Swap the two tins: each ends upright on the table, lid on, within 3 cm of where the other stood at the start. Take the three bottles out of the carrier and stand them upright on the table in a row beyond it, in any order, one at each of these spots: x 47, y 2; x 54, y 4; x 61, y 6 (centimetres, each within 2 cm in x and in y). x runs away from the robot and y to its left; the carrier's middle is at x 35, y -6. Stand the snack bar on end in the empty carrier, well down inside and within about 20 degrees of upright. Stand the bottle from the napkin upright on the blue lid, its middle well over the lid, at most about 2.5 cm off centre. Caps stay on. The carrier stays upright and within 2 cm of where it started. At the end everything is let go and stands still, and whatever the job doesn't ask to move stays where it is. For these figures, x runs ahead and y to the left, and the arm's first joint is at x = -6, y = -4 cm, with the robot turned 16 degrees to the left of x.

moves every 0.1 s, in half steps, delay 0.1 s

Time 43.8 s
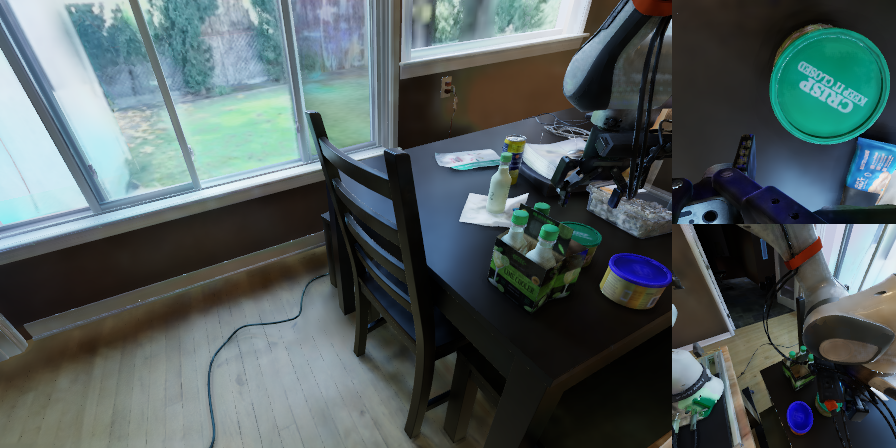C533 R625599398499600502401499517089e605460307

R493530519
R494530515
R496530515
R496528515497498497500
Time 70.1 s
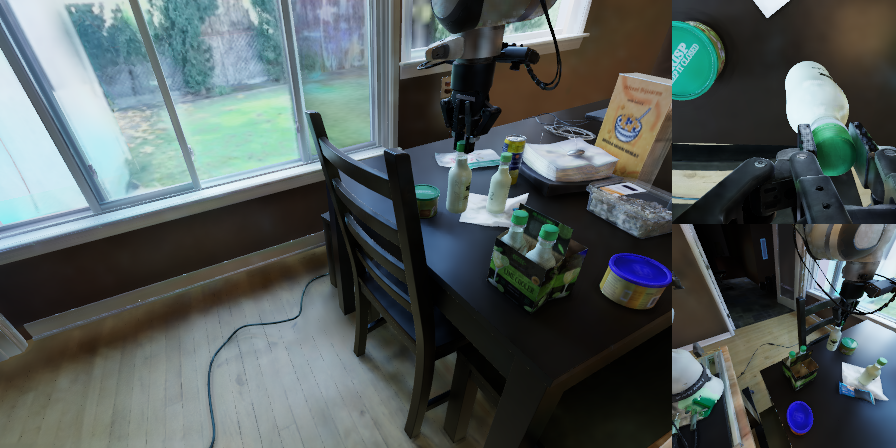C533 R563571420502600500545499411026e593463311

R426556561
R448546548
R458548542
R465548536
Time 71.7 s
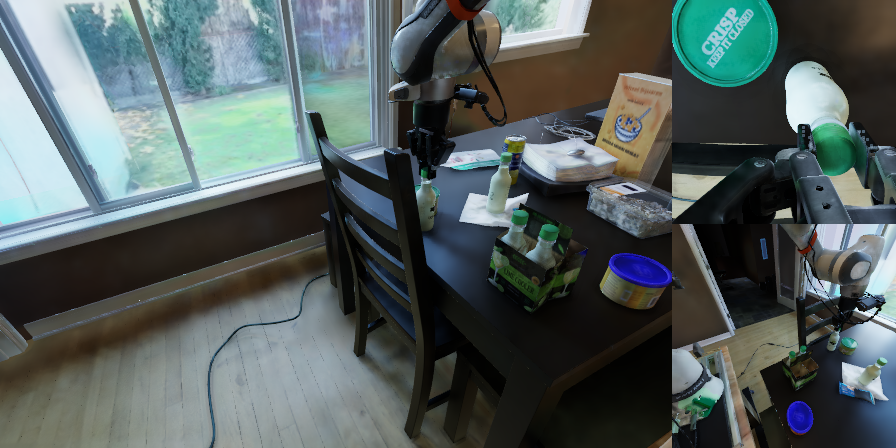C533 R551589429501600499545499411027e586475325

R495510505
R495508505
R495508505
R497508505
R499506504
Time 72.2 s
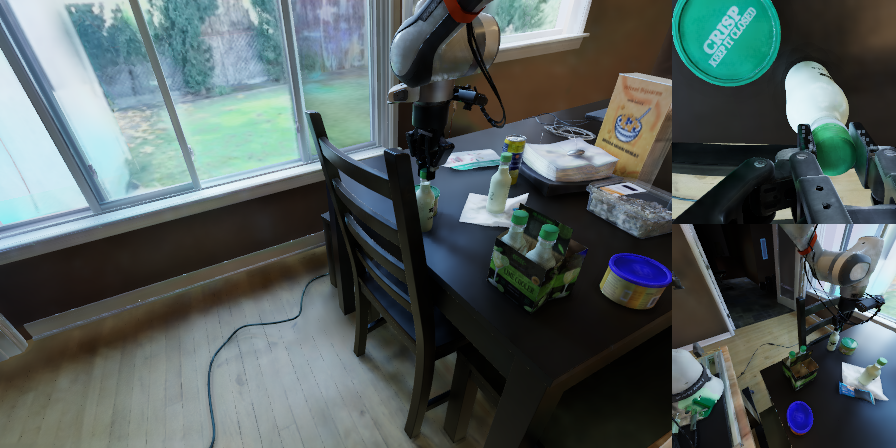C533 R550589429501600500545500411027e586475326

R501504502
R501504502
hold
hold
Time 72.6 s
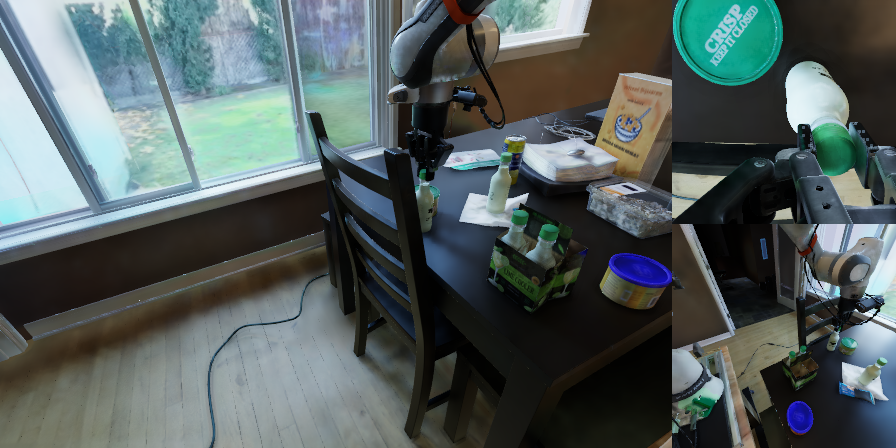C533 R550590430500600500545500411027e586476326

hold
hold
hold
hold
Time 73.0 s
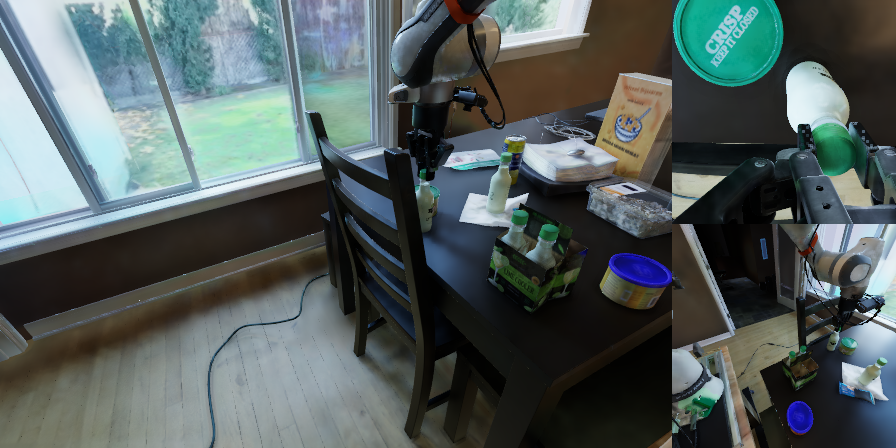C533 R550590430500600500545500411026e586476326

R500502500500500500518
R500502500500500500518
R500502500500500500518
R501502498500500500510
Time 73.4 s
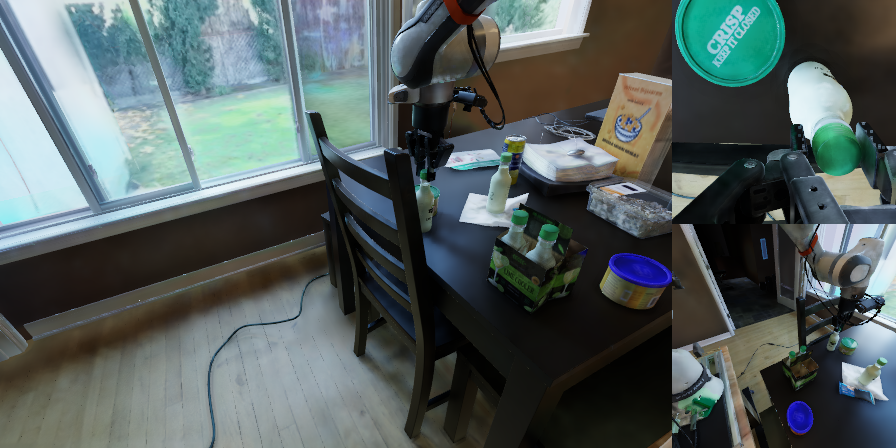C533 R550590430500600500545500411044e586476326

hold
R501496496
R501496496
R501496496
R501496496
R501496496
R501496496
R501468496
R501442496
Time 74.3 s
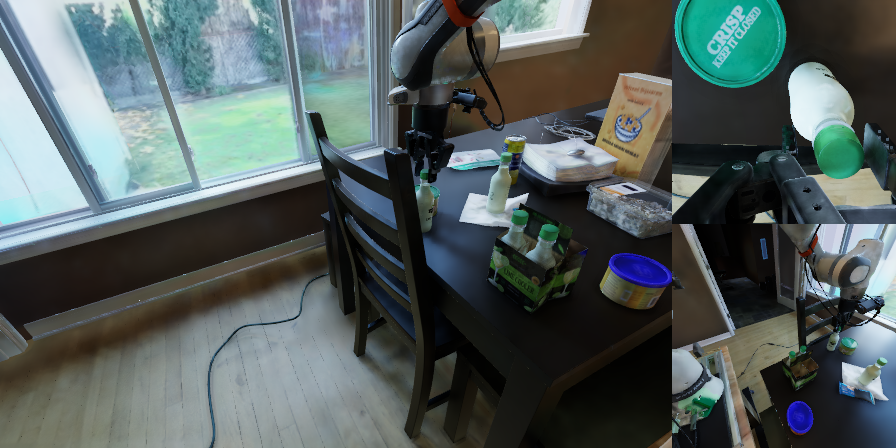C533 R550590430500600501545500411045e586475326

R510422480
R521412462496502499500
R533428439
R545448419494504498500
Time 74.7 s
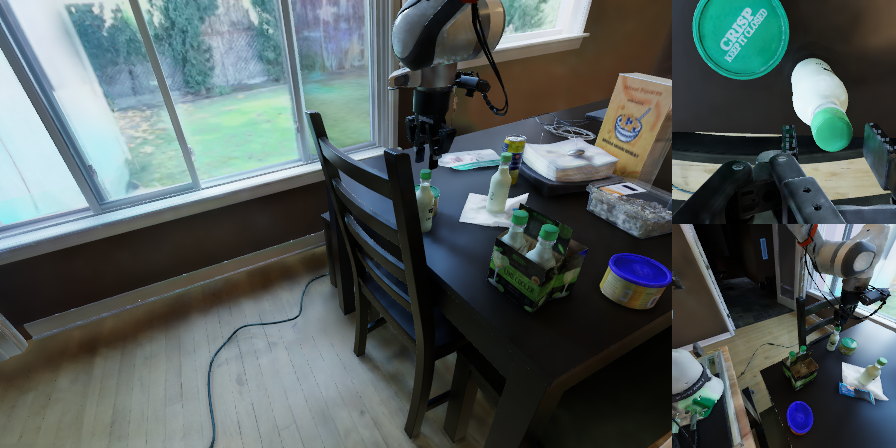C533 R550581430500600502545502411045e587472323

R551470404496504499500
R553484394496504499500
R554490392
R553492394
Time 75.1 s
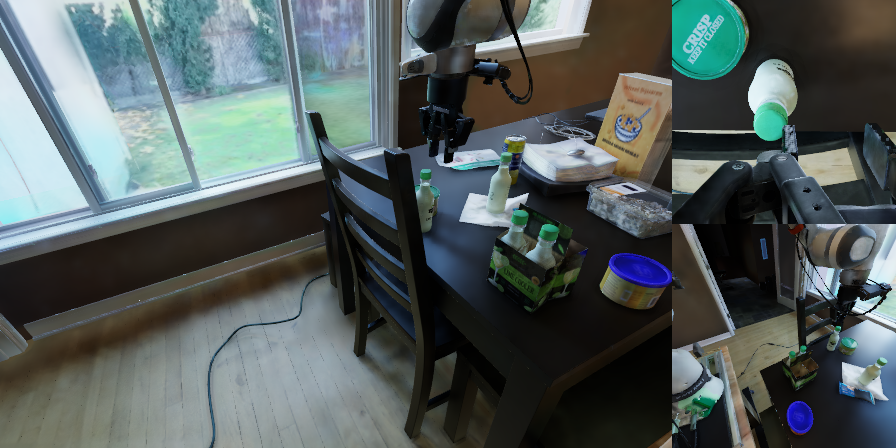C533 R557575419501600500543500410045e591464313

R555494397499504502500
R556494399
R556494401
R553492402501504502500
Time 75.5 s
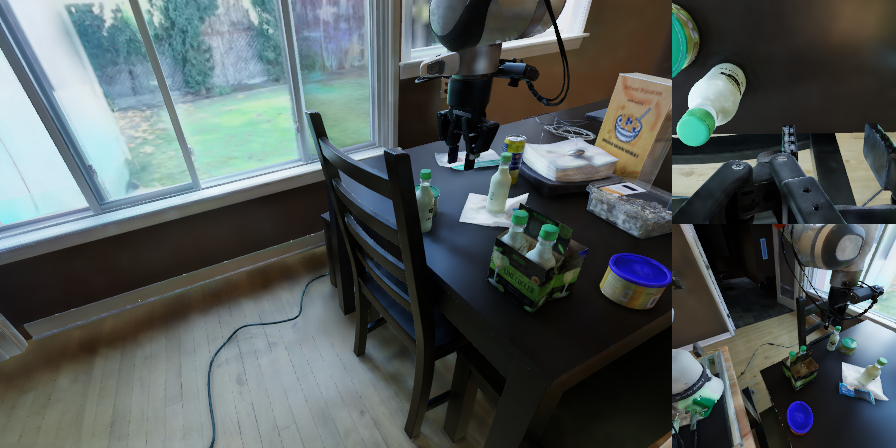C533 R564575406501600499542499409045e595459303

R553492402
R551492402
R551494402
R550496406503502505500
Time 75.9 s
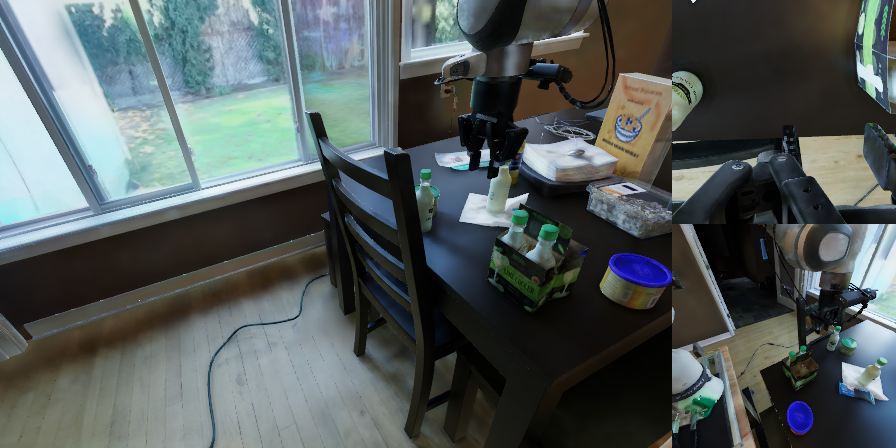C533 R571574394502600499540498408045e598455292

R540496428
R536502435
R532506444
R529508448
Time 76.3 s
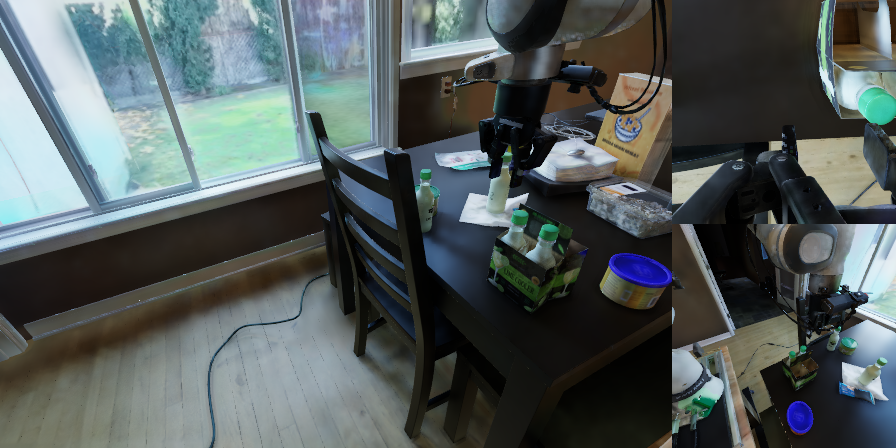C533 R576574386502600499538499408045e601453284

R524508457
R520510466
R516514473
R512516478
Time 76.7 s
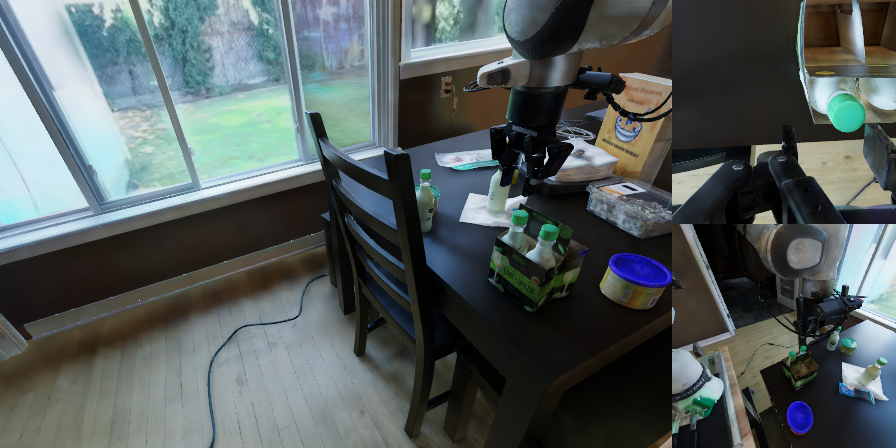C533 R578576380501600500538499408045e602452280

R512516480
R511516482501498502500
R512514485
R512512487
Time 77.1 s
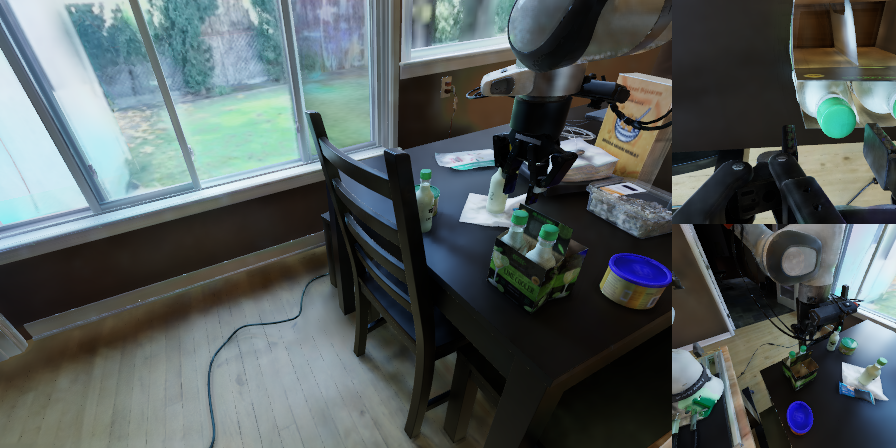C533 R579579379501600500538499408045e602452279

R511508489
R510504492
R508500494
R507498496
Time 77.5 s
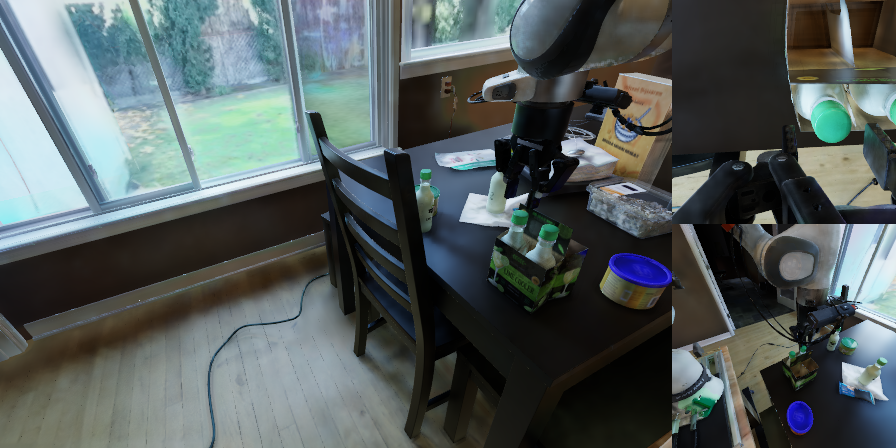C533 R579580378501600500538499407045e602452279

R507498496
R507498496
R507498496
R505498495
R501498496
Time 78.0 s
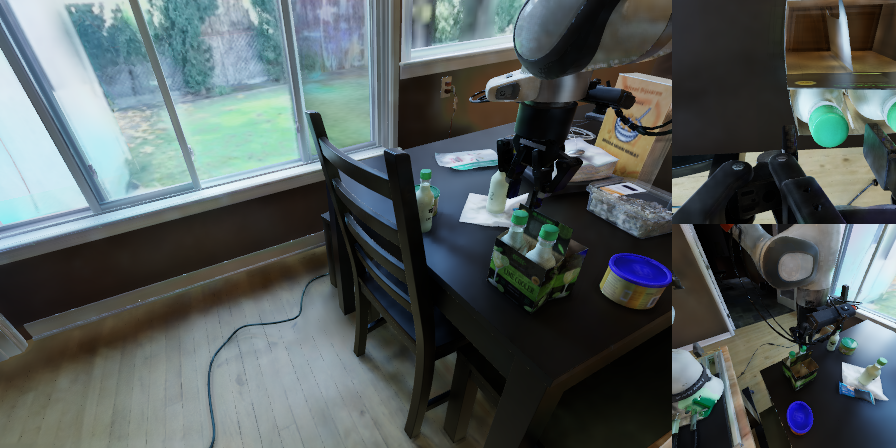C533 R581580377501600500539500408045e603452279

hold
R496500499
R496502501
R496502501
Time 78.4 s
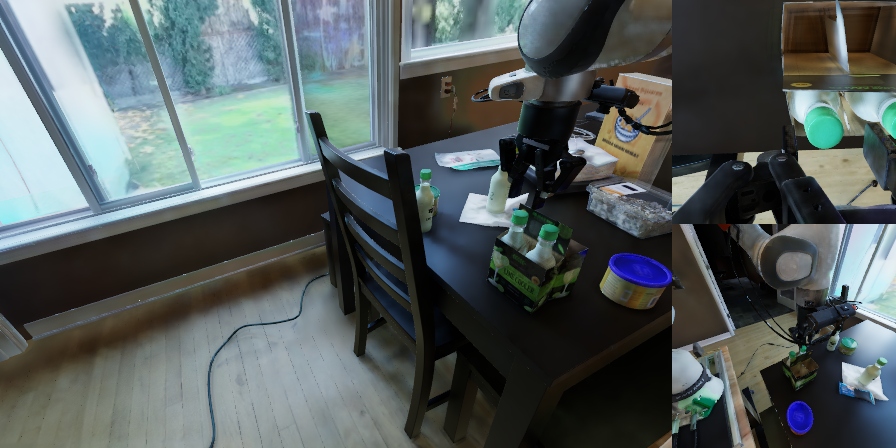C533 R581580377501600501539500408045e603452278

R496502501
R496502501
R496502501
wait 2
R493516502
R493528504
R493530504
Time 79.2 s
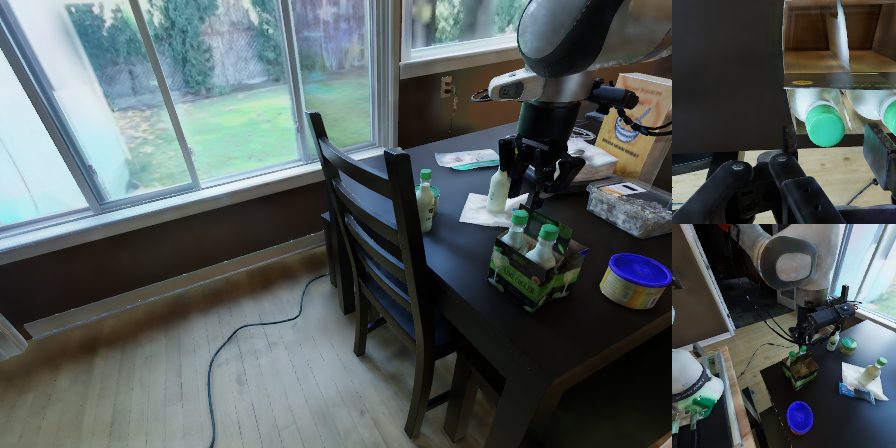C533 R580580377500600501539501408045e603452279

R495534503
R498532501
R498530501
R498528499
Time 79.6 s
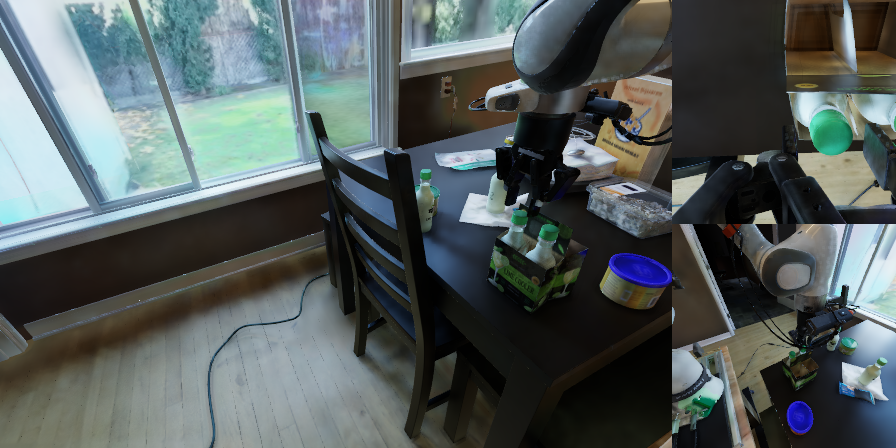C533 R580585377500600501539501408045e602452281

R498520501
R498520499
R499520498
R499520496
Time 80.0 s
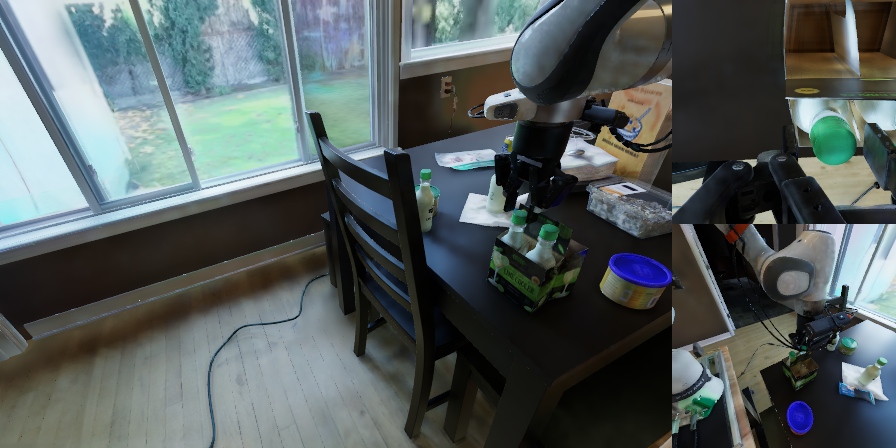C533 R580587377500600501539500408045e602452283

R499516496
R499510498
R500506500
R499504502
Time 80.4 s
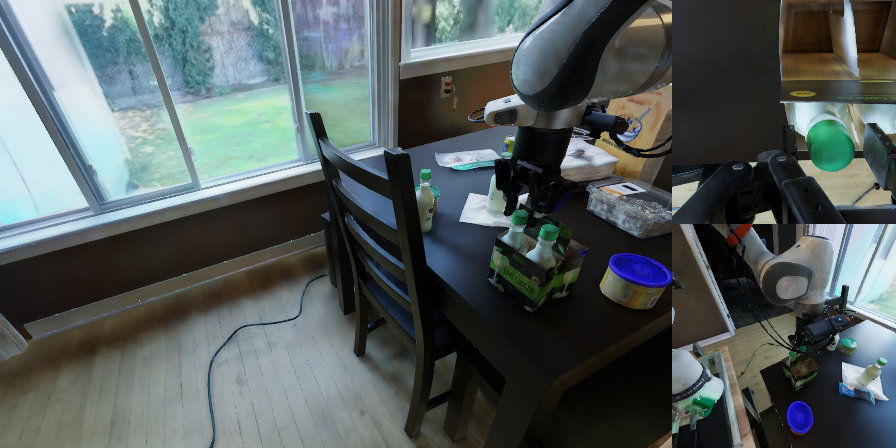C533 R580589376500600500539500408045e602453284

R499504502
R499504502
R499504502
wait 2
R499500502500502500470
R499498502500502500470
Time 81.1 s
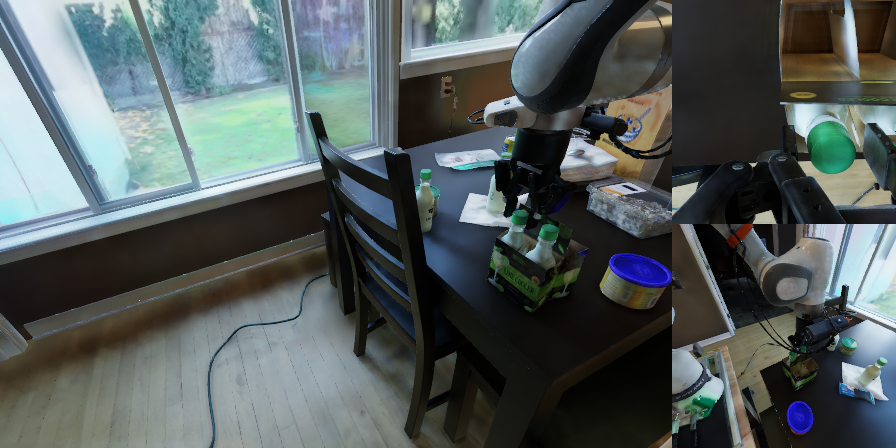C533 R580589376500600500539500408043e601453284

R499498502500502500473
R499498502500502500482
R499498502500502500487
R499498502500502500487
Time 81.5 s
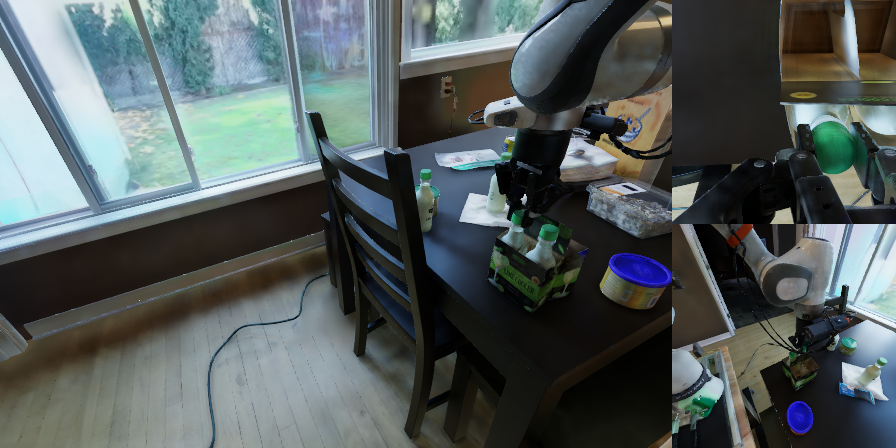C533 R580589376500600500539500408027e601453284

R499498502500500500488
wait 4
R499472504
R498446506
R499408504
R500374500
R502348494
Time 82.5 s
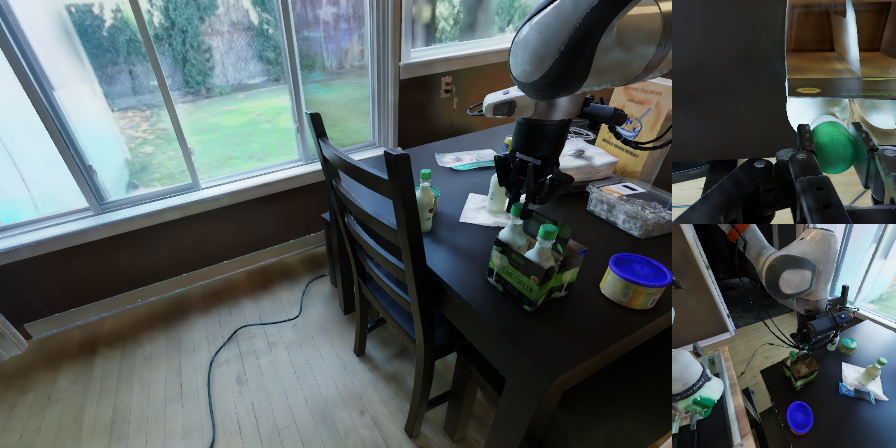C533 R580582378500600500539500408027e602452280

R503338490
R504338486
R504344485
R506366485
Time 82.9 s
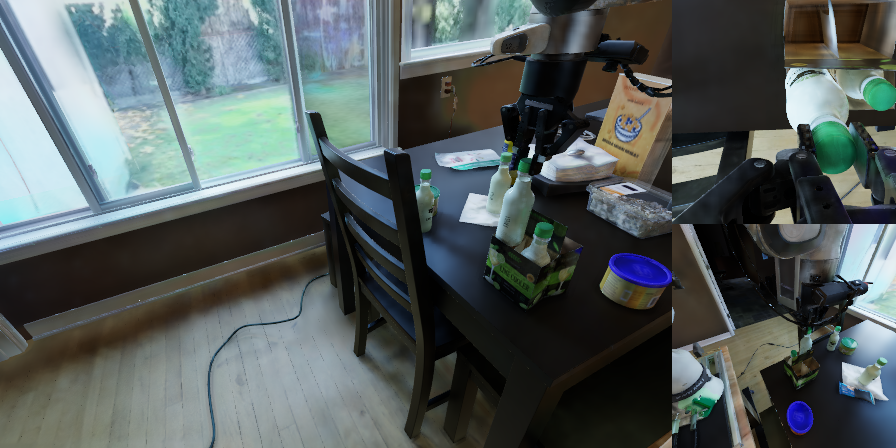C533 R579562379499600501539501408027e605452271

R506386485
R508426488
R507460489
R507484489
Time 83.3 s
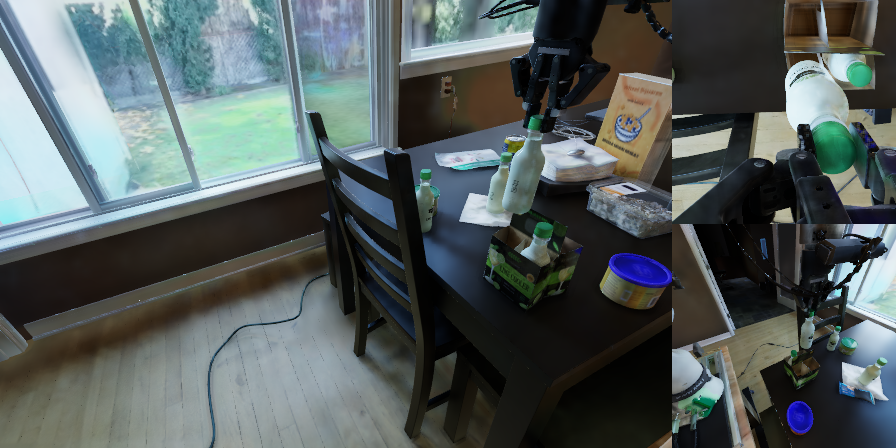C533 R579546379499600502539502408027e607452264

R507494489
R507496489
R507496489
R506494493
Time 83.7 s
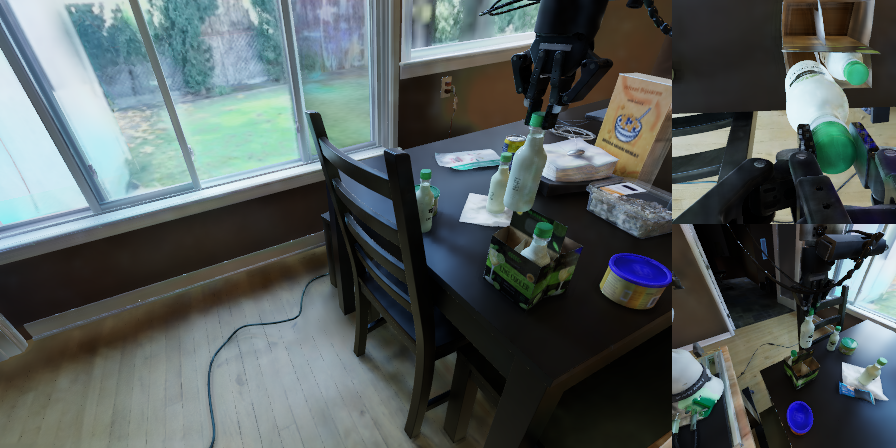C533 R579546378499600501539501408027e607452263

R505494495
R505494497
R504494499
R504496499
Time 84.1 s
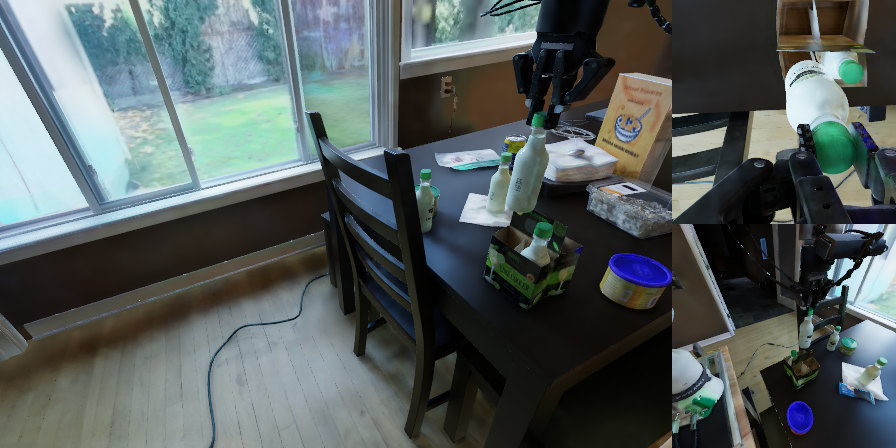C533 R580545377499600500539500408027e607452263

R504498499
hold
hold
hold
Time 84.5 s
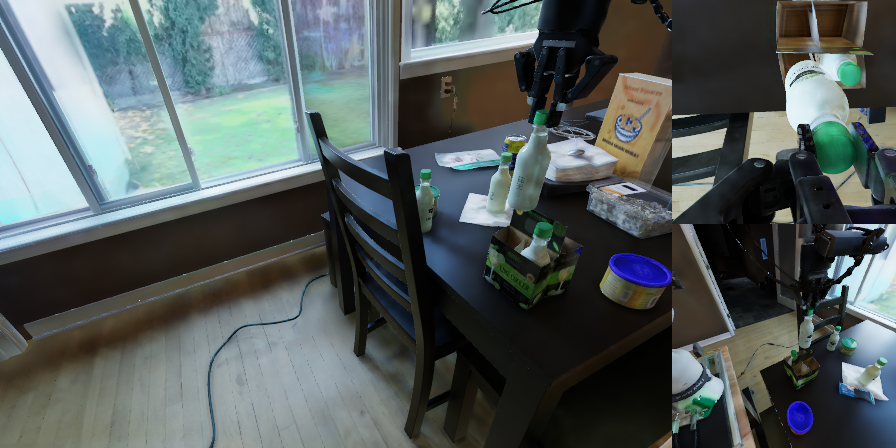C533 R580545377500600500539500408027e607452263

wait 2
R492486514
R484472527
R469476552
R458490572
R450514586
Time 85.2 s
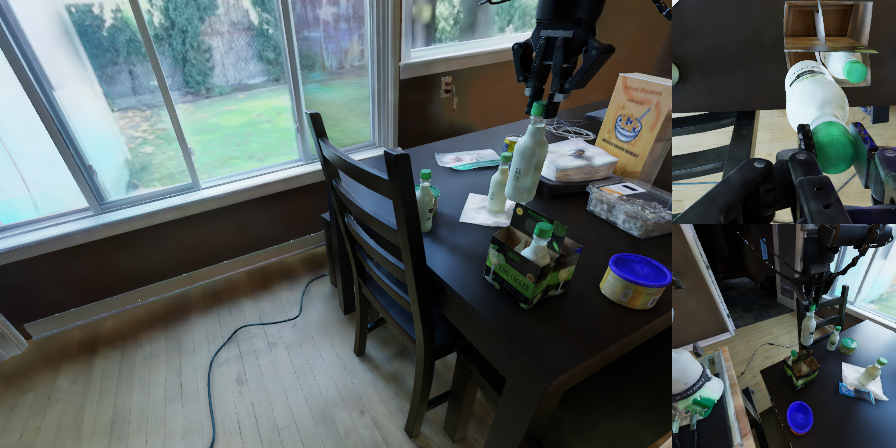C533 R578541381500600502539502408027e606452266

R446532593
R445544597
R442548600
R442552600
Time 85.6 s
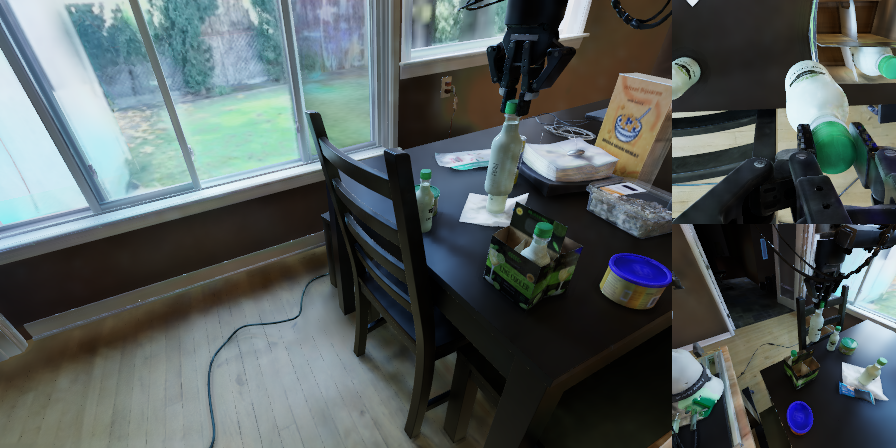C533 R572545391501600500539500408027e603452278

R442556598
R446562591
R447570587
R452578578
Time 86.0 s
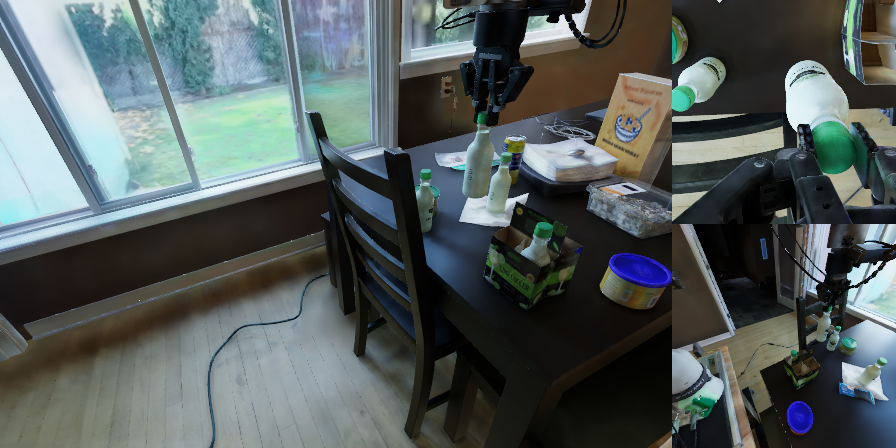C533 R566551401502600500539499408027e599454289

R456584571
R461592562
R465596555
R471598546
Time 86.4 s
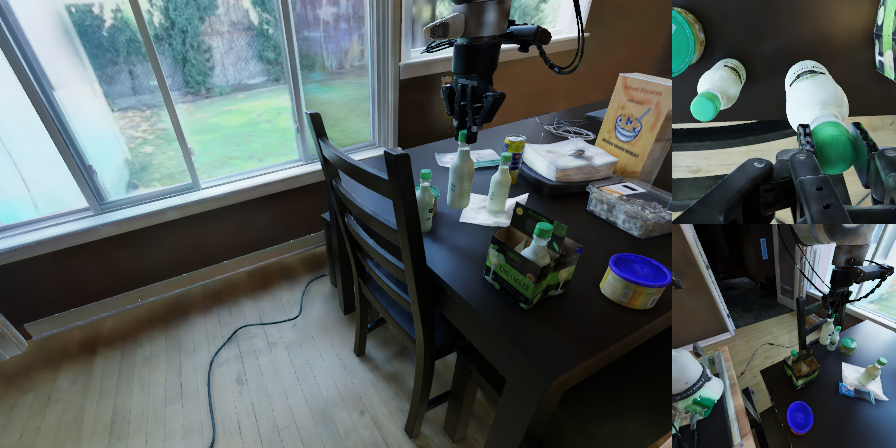C533 R562564409502600500539499408027e595458301

R473600540
R479574532
R481568526
R484560521
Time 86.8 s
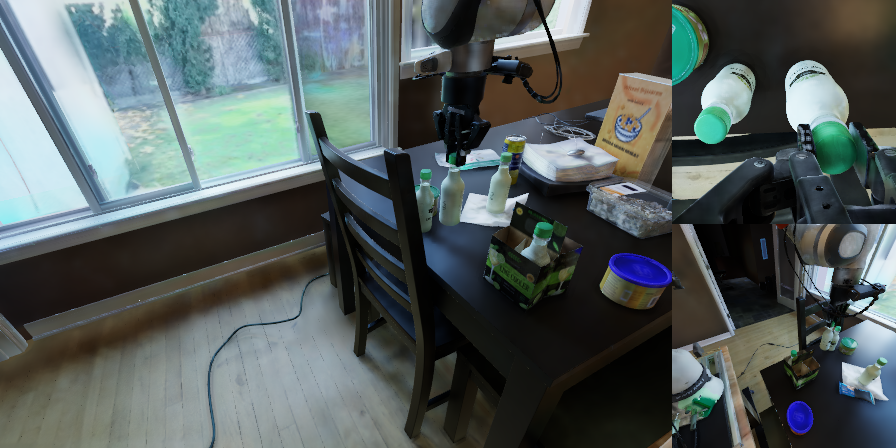C533 R560575412502600499539499408027e592461307

R485558519
R486550515
R486546513
R487542511
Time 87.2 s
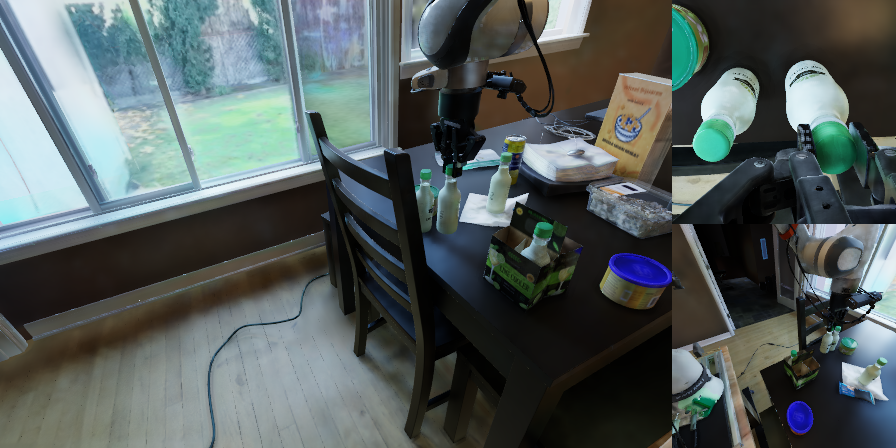C533 R560582413502600499539499408027e591463311

R487538509
R488536507
R488536507
R490534506
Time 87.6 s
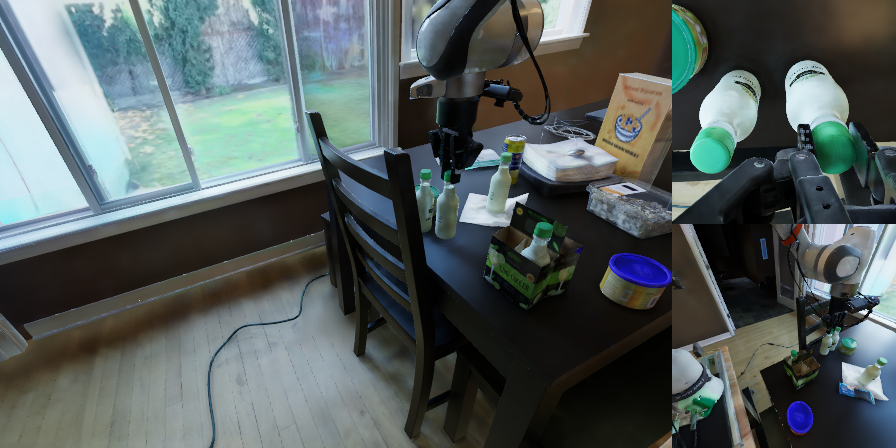C533 R559585414502600499539499408027e590465313

R490536506
R491530504
R491526504
R491520504
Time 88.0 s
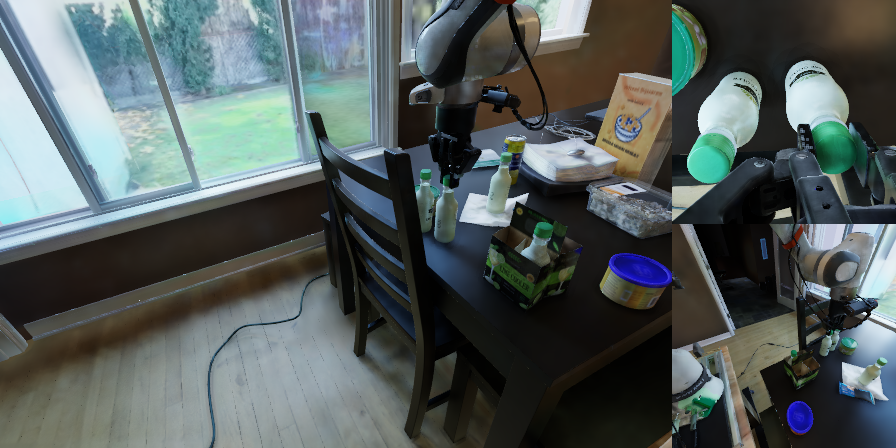C533 R559588414502600499539499408027e590465314

R491516504
R491514504
R491514502
R492514500
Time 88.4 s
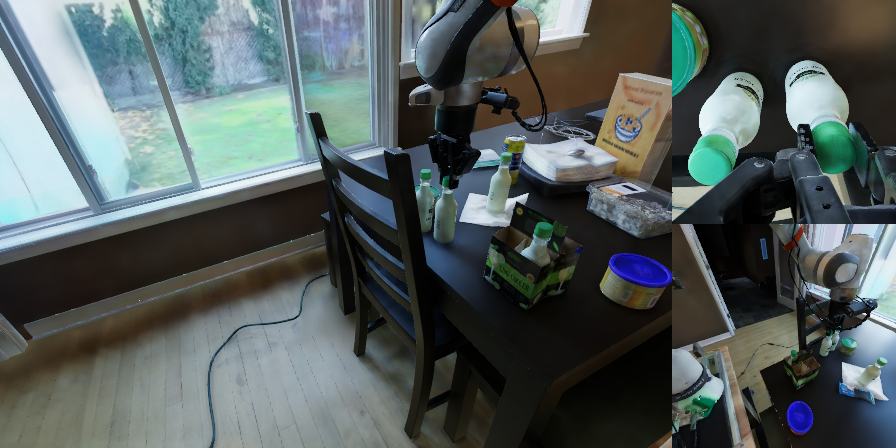C533 R559588415502600500539499408027e590466315

R494512498
R498506499
hold
hold
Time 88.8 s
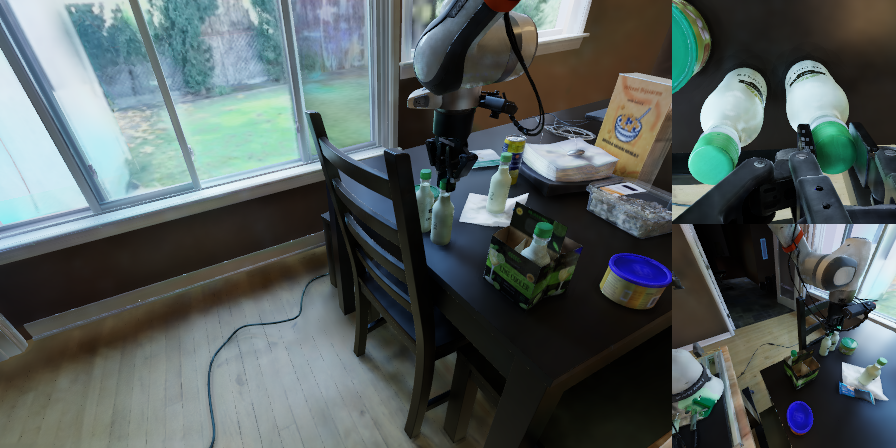C533 R558590415500600500539500408027e590466315

hold
hold
hold
hold
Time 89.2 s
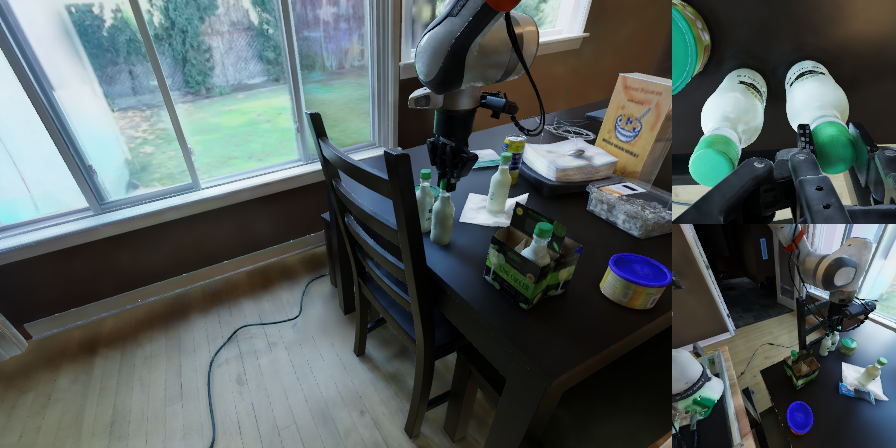C533 R558590415500600500538500408027e590466315

R501500498498500499518
R501500498500500500518
R501500498498500499517
R501500498498500499509
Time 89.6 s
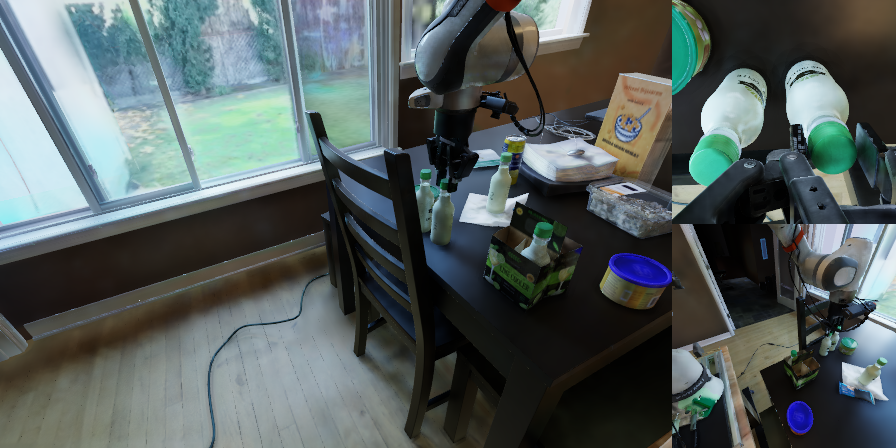C533 R558590415500600500538500408044e590466315

hold
hold
hold
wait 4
R500472500
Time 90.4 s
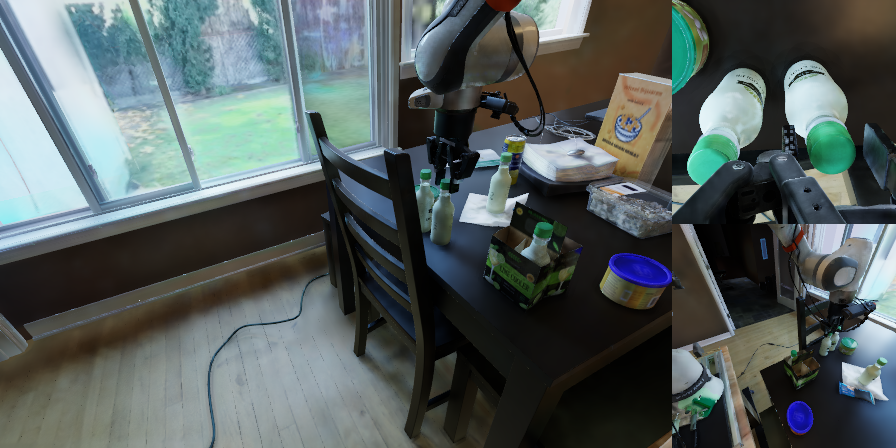C533 R558590414500600500538500408044e590466315

R499444502
R510424486
R519412470
R532424444
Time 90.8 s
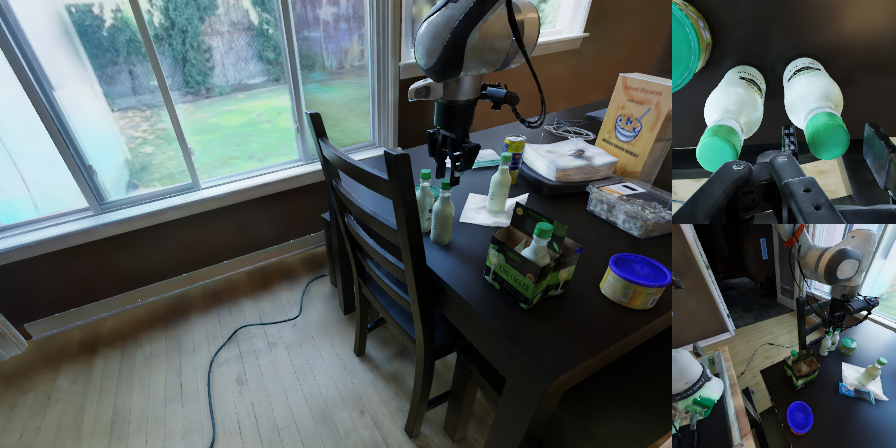C533 R558583414500600499538499408044e591464312

R541442424
R550464408
R554478401
R556486399
